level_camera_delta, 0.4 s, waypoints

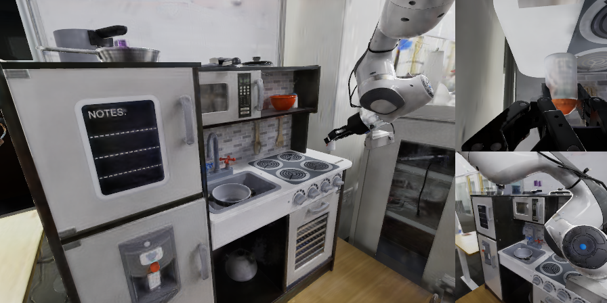R 401 243 854, -39 60 70, -88 -1 -47, 31. Camera 331, -1 31 95, 100 4 0

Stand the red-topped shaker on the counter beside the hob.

R504546522503502501469
